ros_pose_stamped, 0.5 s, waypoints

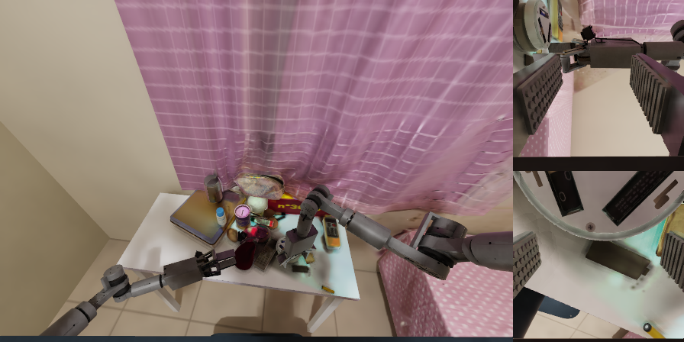R 403 -143 39, -1 0 -100, 39 -92 -1, 79. L 359 81 157, 32 -95 0, 0 0 100, 49. Base. Camera 58 0 825, 73 0 -68, 0 -100 0
right_pose: {position: {x: 0.4025, y: -0.1433, z: 0.0392}, orientation: {x: -0.980, y: -0.198, z: 0.005, w: 0.002}}
right_gripper: {position: 0.0792}
left_pose: {position: {x: 0.3593, y: 0.0812, z: 0.1567}, orientation: {x: 0.696, y: 0.117, z: 0.115, w: 0.699}}
left_gripper: {position: 0.0489}
base: {forward: 0.0000, left: 0.0000, turn_left: 0.000}

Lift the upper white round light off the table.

right_pose: {position: {x: 0.4095, y: -0.1427, z: 0.0319}, orientation: {x: -0.980, y: -0.197, z: 0.004, w: 0.001}}
right_gripper: {position: 0.0805}
left_pose: {position: {x: 0.3591, y: 0.0814, z: 0.1566}, orientation: {x: 0.696, y: 0.117, z: 0.115, w: 0.699}}
left_gripper: {position: 0.0482}
